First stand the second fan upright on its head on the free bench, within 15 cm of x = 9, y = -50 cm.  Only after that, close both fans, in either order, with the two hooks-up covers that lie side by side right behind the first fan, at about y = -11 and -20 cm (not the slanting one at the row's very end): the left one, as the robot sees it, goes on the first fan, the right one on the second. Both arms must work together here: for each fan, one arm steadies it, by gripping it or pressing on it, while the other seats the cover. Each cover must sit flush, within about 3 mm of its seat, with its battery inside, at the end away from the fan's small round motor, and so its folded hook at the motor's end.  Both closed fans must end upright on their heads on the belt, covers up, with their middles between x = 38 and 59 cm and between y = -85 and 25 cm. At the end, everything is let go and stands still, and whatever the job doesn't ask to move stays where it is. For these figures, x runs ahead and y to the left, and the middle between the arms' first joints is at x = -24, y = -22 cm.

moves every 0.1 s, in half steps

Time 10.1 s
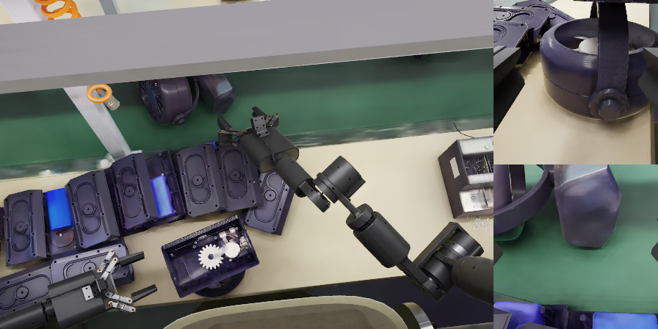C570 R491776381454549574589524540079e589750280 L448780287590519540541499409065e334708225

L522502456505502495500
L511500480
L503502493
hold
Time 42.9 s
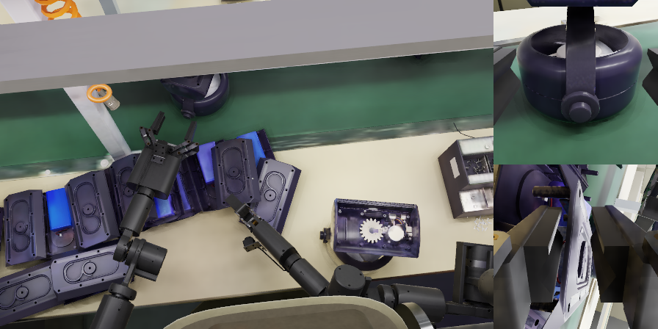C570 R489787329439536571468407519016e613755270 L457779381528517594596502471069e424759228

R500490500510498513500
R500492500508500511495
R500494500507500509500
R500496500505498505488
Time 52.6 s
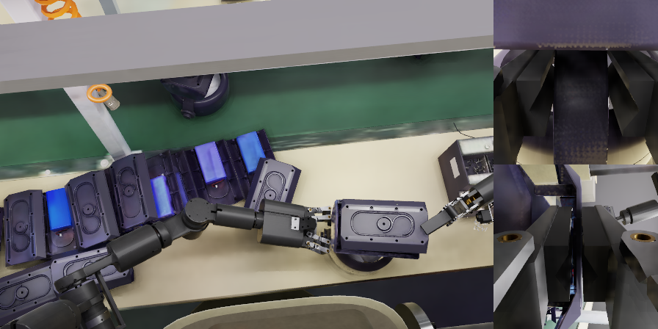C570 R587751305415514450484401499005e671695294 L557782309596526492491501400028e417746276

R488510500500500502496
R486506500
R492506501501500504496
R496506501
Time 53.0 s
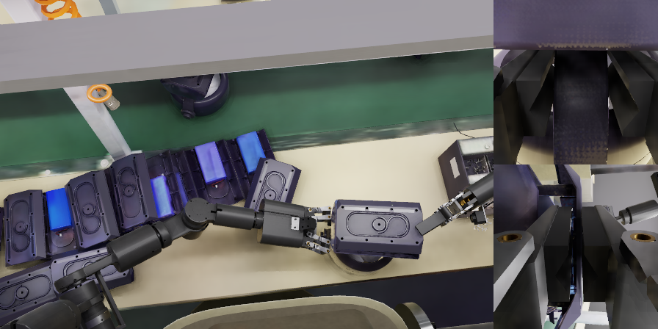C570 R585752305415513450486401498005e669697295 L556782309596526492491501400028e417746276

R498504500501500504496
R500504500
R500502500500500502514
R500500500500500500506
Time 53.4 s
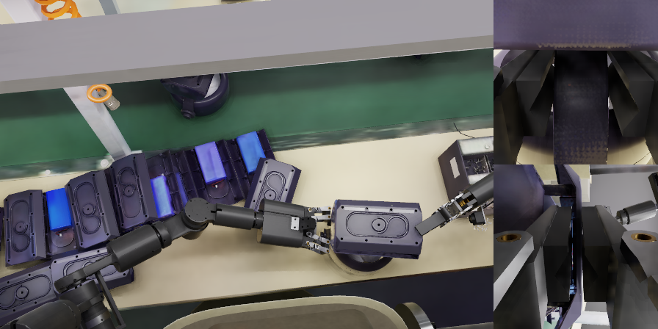C570 R585753305414511450488401498008e669698296 L556782309596526492491501400028e417746276

R498500500500500500505
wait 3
R500498500
R500494500
R510496499
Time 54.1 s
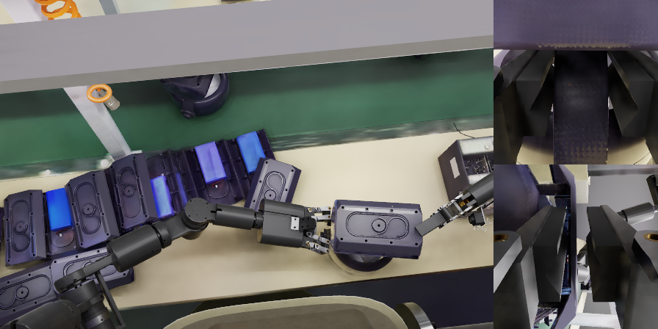C570 R585752304415511449489401498012e669698295 L556782309596526492491501400028e417746276

R520498499
R526500498
R526500498
R526500498
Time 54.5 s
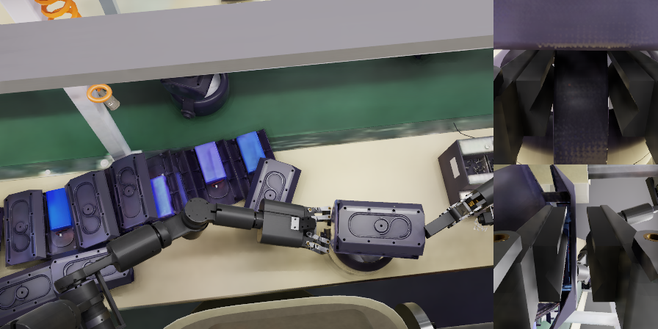C570 R590752304415511449489401498011e670698295 L556782309596526492491501400028e417746276

R524500496
R514500498
hold
hold
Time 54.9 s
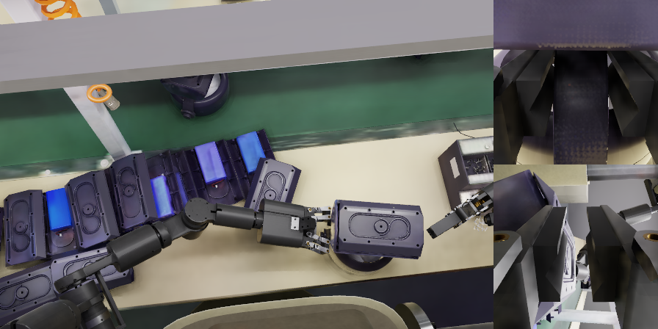C570 R592752304414511449489401498011e670697294 L556782309596526492491501400028e417746276

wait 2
R496498501503500495500
R492496501507500493500
R490496501511500490500
R488496502513500490500
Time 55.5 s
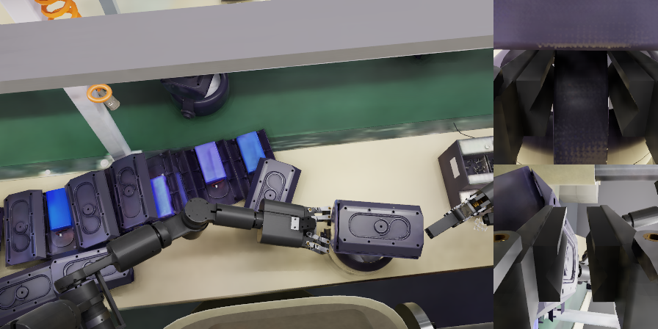C570 R591751304415518450484402492011e672693292 L556782309596526492491501400028e417746276

R486500502513500490500
R484504502510500488500
R484506502507500493500
R484506502503500495500
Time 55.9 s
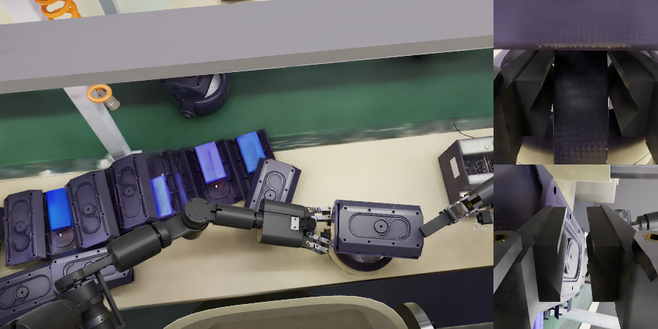C570 R588751304417526451479403486011e674690290 L556782309596526492491501400028e417746276

R484506502
R486506504
R486508502
R486506500
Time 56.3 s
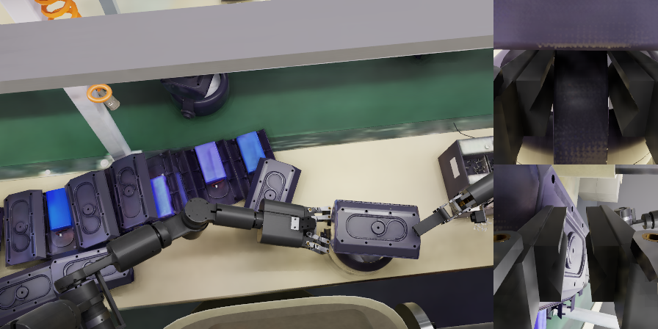C570 R584753305417527452477404485011e674690291 L556782309596526492491501400028e417746276

R492504499
hold
R506486501500500500505
R512470500500500500505
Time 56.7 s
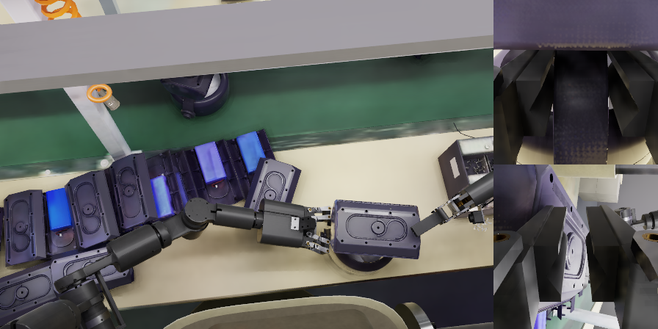C570 R584752305417527451477404485012e674689291 L556782309596526492491501400028e417746276

R533464507500504500510
R550464513500508500508
R566464521500512500514
R577462525500514500511
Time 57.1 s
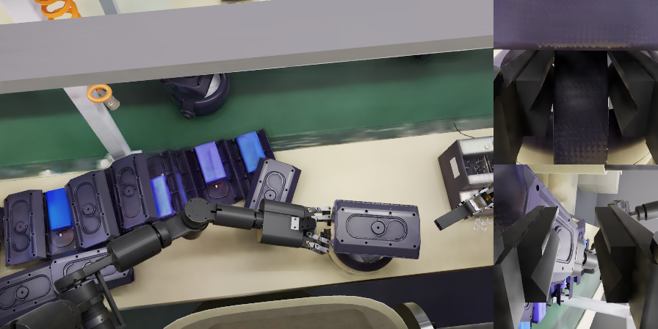C570 R596744307414527456476404488023e678685286 L556782309596526492491501400028e417746276

R563470519500512498512
R543478514500508498507
R521488507500502500505
R504498501
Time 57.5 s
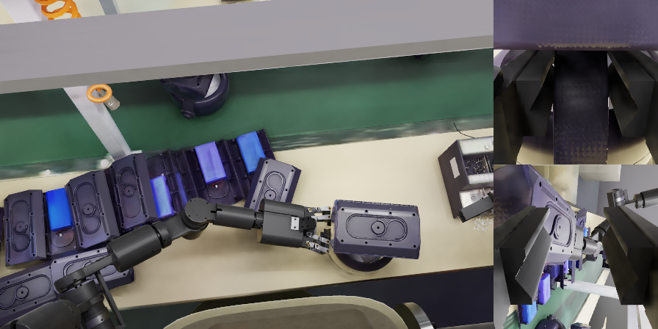C570 R604741310412528461474404489030e679683283 L556782309596526492491501400028e416746276

R500500500
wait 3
L500482500
L500464500
L501450518503494495490
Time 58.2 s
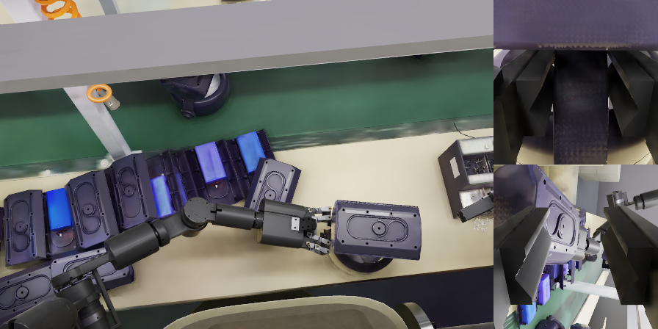C570 R604741310413528460474404489030e679683283 L556780308596527491491501400028e415745278

L499444535505488493490e494510485
L498456565504478489490e508526460
L497468589508468483490
L491480602506462483490
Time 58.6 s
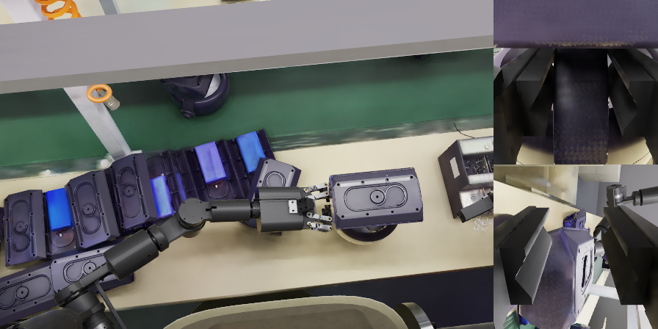C570 R604741310413528460474404489030e679683283 L556771322598519508507506400028e416749271

L484486608504462487490
L476488609504462489490
L474490609502462490490
L471494607501462492490e544504471
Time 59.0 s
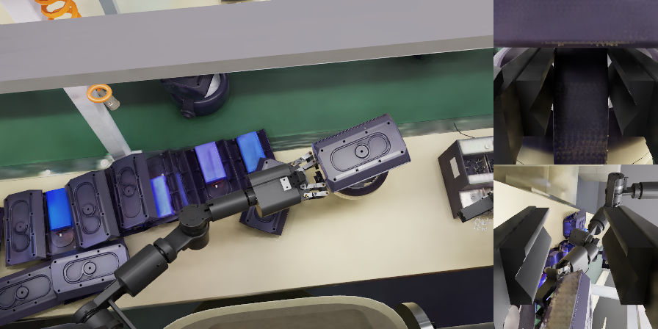C570 R604741310413528460474404489030e679683283 L550769348591510539539509408028e426753260

L470494608501462492490e551498478
L463496607499464492490
L461498603497466494490
L452498600496470499490
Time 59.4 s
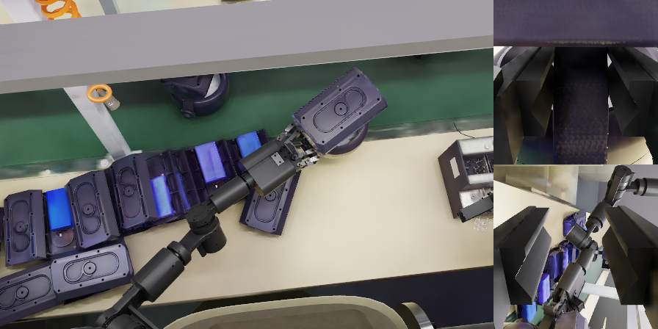C570 R604741310413528460474404489030e679683283 L541770370578508562562508422028e435751258

L446500597492474499490
L434504589488480504490
L425508582485486506490
L427510569487490510490
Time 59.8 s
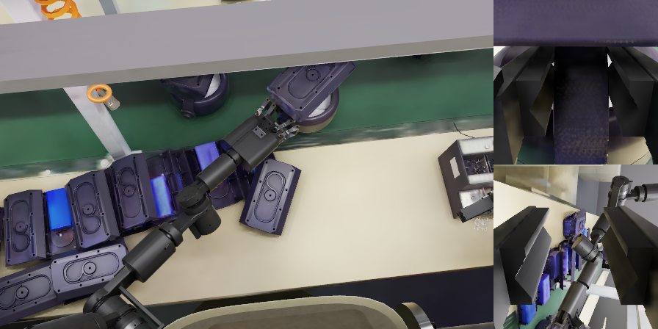C570 R604741310413528460474404489030e679683283 L526773388568518571572503431028e429749268

L432512559487494510490
L452512542491496507490
L468506529495498505490
L482510517496500503490
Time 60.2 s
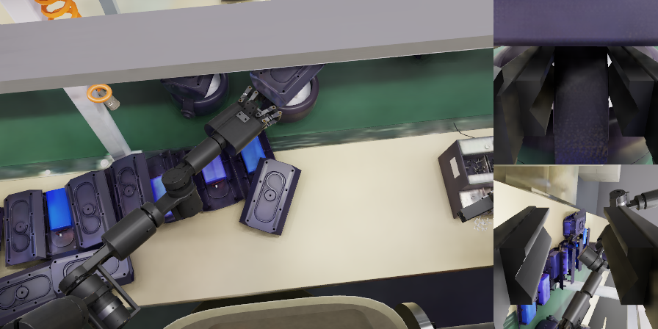C570 R604741310413528460474404489030e679683283 L518776396565525572574501432028e419745277

L484514515496500503490
L493520507
L499520504
L504522499
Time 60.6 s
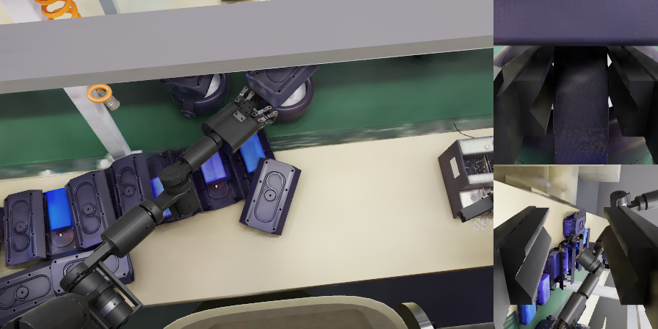C570 R604741310413528460474404489030e679683283 L515781398565527571574501433028e420744278

L504522499
L504510499
hold
hold
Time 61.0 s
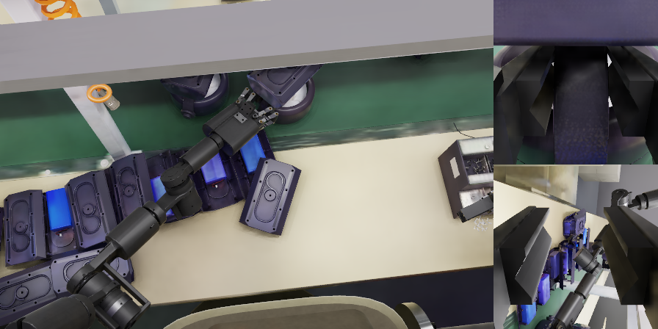C570 R604741310413528460474404489030e679683283 L516782398565527571573501432028e423744277

hold
L500498500500500500540
L500500500500498500540
L500500500500498500540
L500500498500500500522
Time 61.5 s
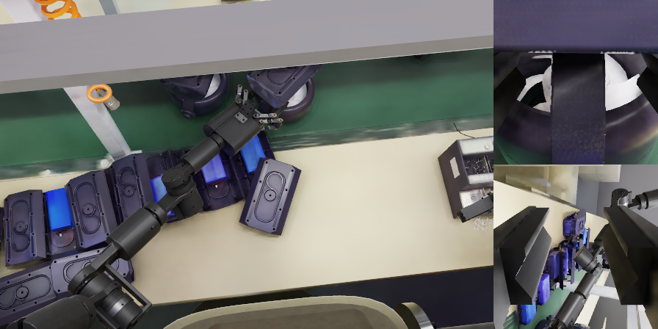C570 R604741310413528460474404489030e679683283 L516782398565526571574501433064e424744277

L500500500500500500507
hold
hold
hold
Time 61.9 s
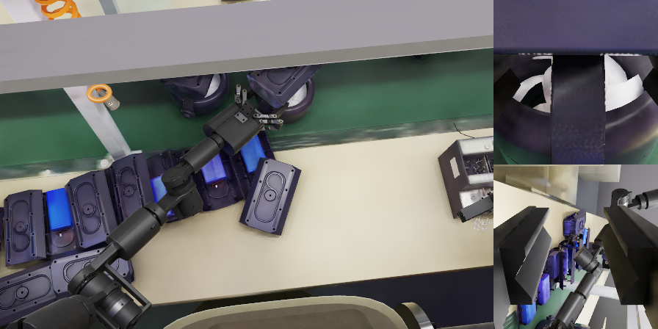C570 R604741310413528460474404489030e679683283 L516782398565526571574501433069e423745276

L490498489
L481498481
L474500472
L471498470
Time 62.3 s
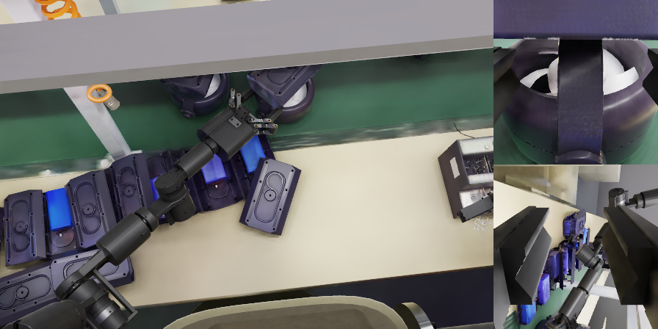C570 R604741310413528460474404489030e679683283 L512780394565526572574501433069e416747274

L469500468
L469500468
L466498463
L461496457
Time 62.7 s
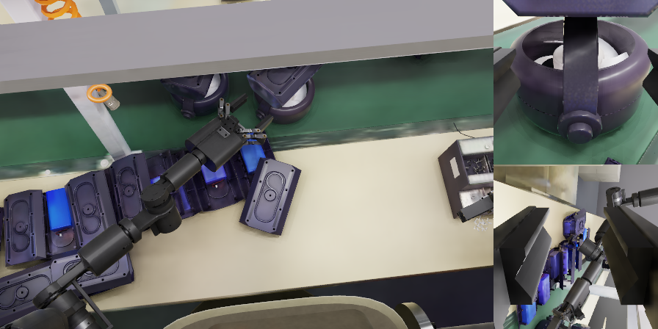C570 R604741310413528460474404489030e679683283 L505779386565526572574501433069e405749270

L464500463
L472502472
L486500486
L495500497
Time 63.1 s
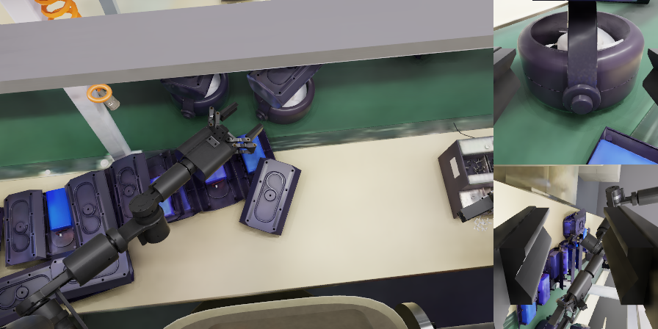C570 R604741310413528460474404489030e679683283 L500779382565526572574502433069e398750266

hold
hold
hold
hold
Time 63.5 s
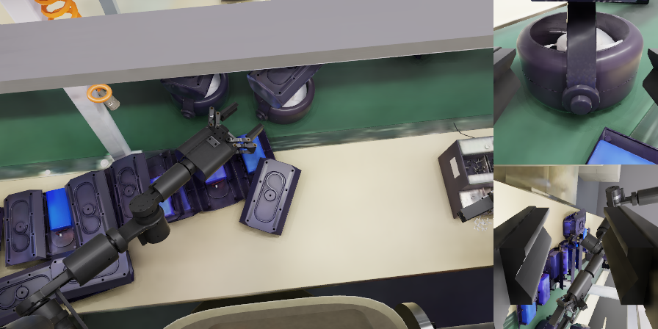C570 R604741310413528460474404489030e679683283 L501779382565526572574501433069e398750266

hold
hold
hold
hold
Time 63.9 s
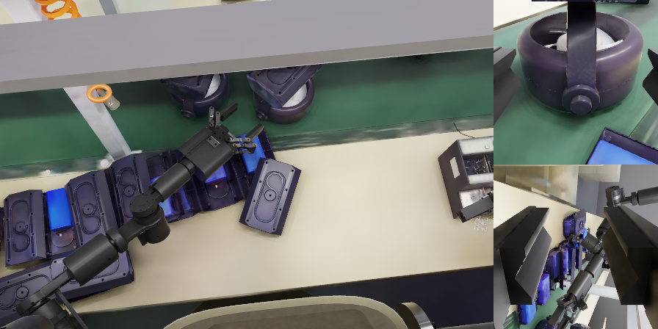C570 R604741310413528460474404489030e679683283 L501779382565526572574501433069e398750266

hold
hold
hold
hold
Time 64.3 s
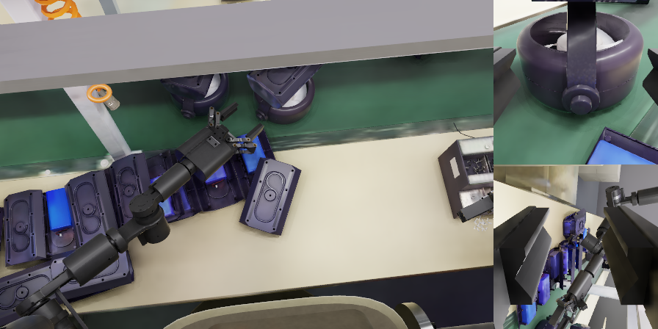C570 R604741310413528460474404489030e679683283 L501779382565526572574501433069e398750266

done
